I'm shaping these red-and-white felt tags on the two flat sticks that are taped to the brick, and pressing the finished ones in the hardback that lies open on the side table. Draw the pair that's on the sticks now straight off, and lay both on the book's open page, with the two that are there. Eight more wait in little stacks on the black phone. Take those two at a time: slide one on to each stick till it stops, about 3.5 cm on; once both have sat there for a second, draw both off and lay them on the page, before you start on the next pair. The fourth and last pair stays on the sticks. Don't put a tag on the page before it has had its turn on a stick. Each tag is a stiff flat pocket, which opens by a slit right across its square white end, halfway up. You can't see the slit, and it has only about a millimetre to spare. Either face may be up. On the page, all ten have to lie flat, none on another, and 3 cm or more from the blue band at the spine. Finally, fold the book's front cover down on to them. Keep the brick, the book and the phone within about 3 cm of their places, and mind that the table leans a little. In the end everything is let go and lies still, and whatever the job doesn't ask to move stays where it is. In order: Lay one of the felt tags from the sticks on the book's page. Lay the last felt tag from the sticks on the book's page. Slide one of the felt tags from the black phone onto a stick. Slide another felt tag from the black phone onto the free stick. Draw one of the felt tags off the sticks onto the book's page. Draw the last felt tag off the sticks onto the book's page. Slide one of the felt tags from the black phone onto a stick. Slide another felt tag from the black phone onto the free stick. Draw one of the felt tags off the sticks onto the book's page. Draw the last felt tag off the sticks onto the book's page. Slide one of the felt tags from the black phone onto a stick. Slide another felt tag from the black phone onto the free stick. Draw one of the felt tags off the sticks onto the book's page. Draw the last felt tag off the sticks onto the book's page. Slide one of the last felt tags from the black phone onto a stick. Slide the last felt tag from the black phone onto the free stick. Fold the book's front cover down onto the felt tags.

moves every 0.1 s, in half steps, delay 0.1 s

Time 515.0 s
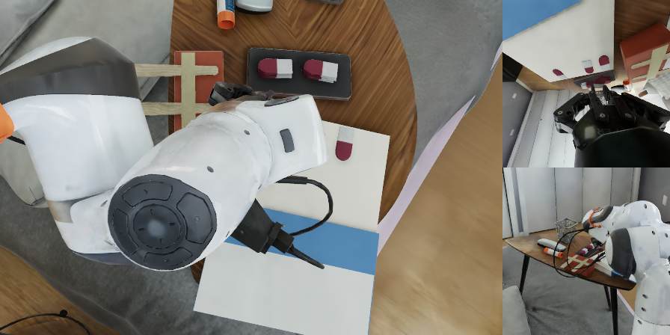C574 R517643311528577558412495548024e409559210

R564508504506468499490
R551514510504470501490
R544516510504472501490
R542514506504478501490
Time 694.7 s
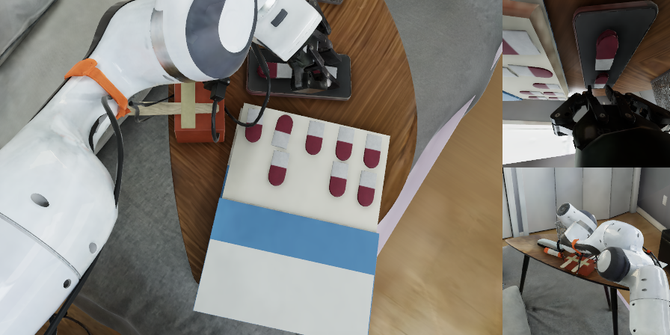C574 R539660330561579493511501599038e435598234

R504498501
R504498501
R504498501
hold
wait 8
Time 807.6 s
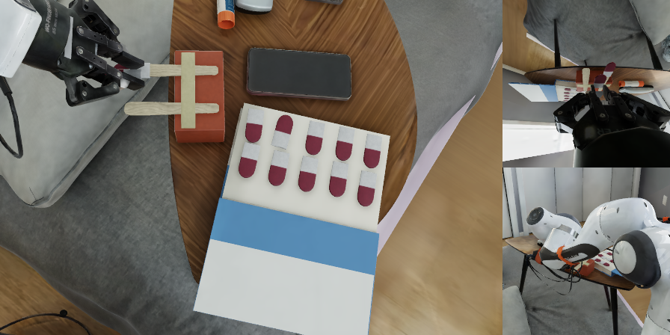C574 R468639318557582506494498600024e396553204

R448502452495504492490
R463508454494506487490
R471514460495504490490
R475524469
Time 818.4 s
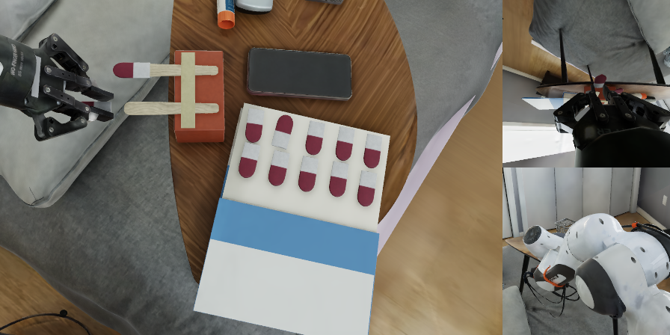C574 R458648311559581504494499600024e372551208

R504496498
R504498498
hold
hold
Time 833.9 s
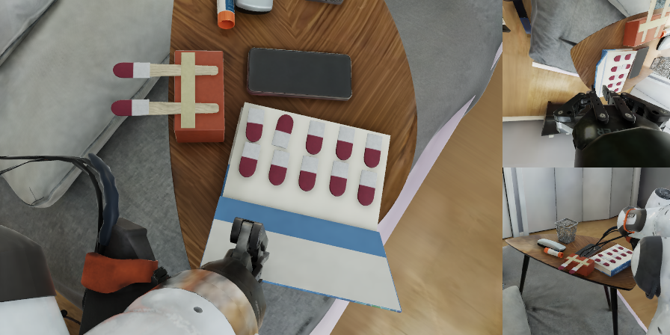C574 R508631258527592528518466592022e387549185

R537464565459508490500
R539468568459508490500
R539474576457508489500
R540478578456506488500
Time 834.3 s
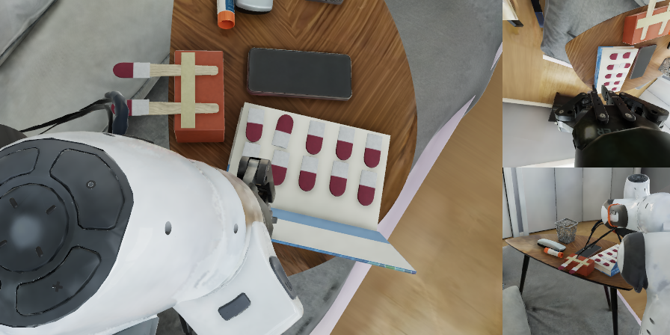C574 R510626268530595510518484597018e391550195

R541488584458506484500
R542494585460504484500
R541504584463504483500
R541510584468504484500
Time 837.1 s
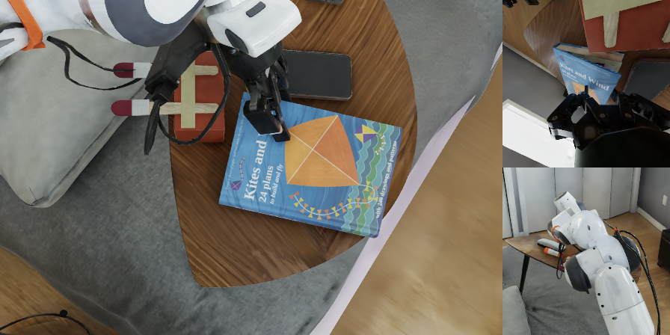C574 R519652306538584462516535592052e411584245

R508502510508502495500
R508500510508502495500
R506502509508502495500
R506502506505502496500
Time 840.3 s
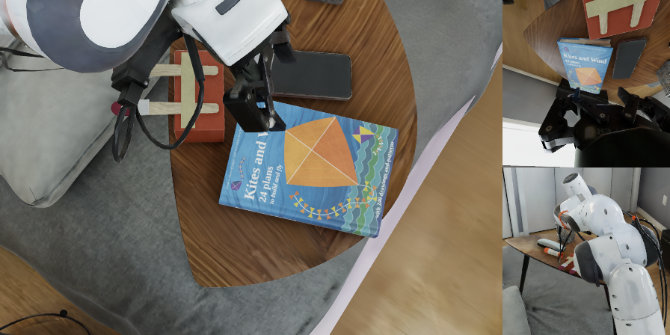C574 R516629306545588485520506598088e403566230

R477496480509502501500
R494504491
R506506499
R512502500
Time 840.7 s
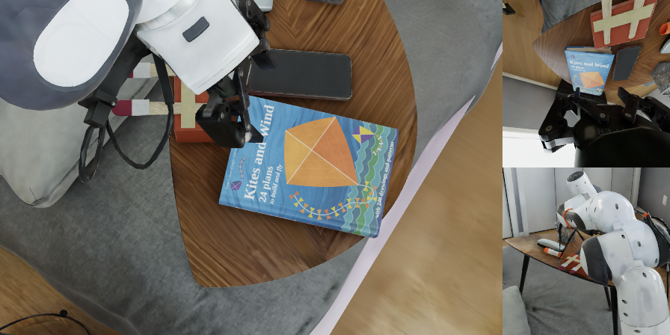C574 R510627302543590490520502598088e398560222

R513498502
R513494502
R511496502
R508498503
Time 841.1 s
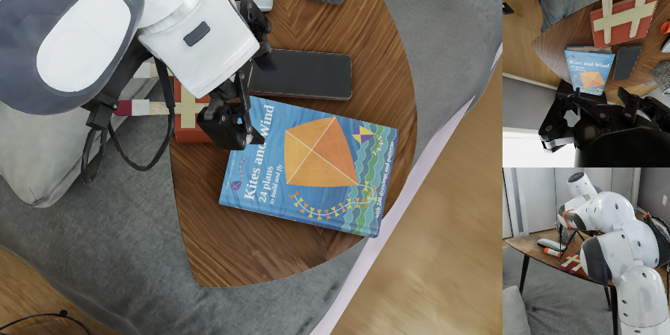C574 R511627302544589490520501598088e398560222

R507498504
R506500506
R506500506
R504500505
R505498503
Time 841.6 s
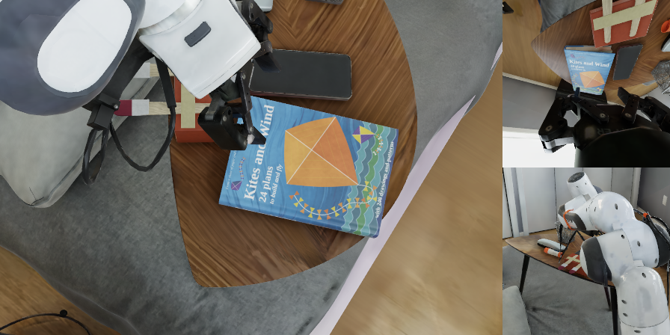C574 R511627302544589490521501598088e398560222

R505498503
R503498502
hold
hold
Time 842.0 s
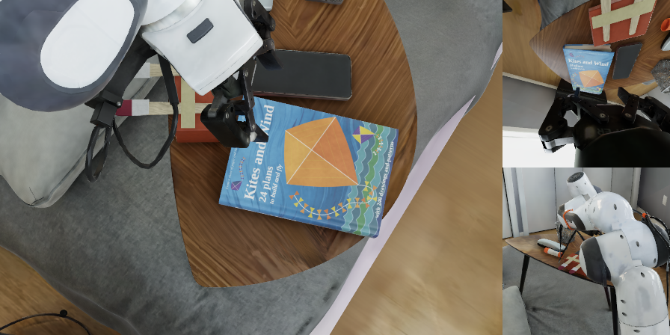C574 R512627303545589490521501598088e399560223

hold
hold
R498500496
R497500498
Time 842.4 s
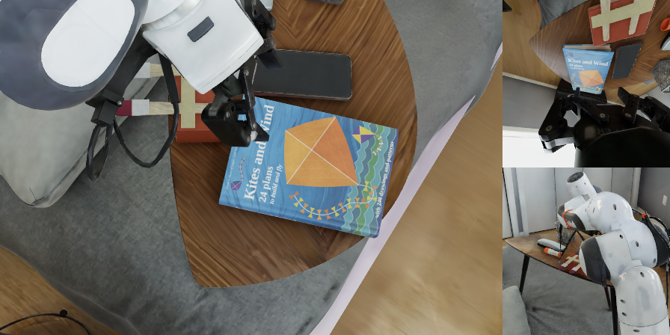C574 R512627303545589490521501598088e399560223

R497500498
R497500498
R497500498
R497500498
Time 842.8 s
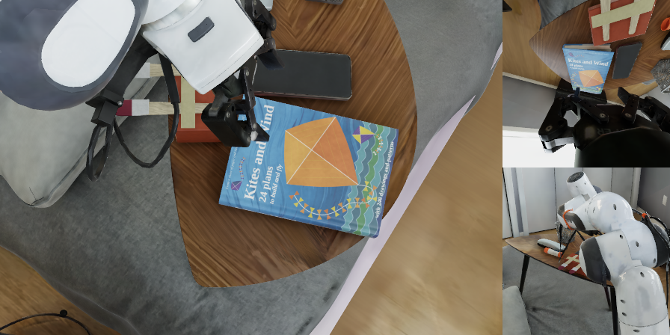C574 R512627303545589490521501598088e399560223

R497500498
hold
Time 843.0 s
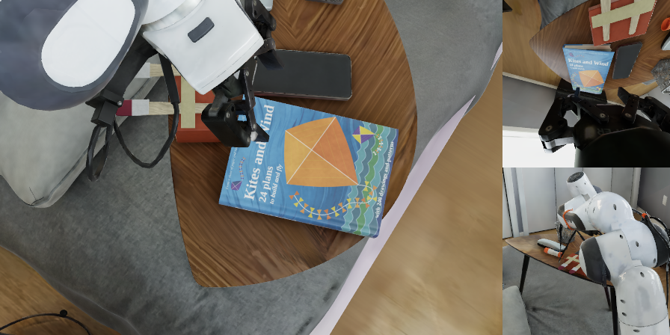C574 R512627303545589490521501598088e399560223

done
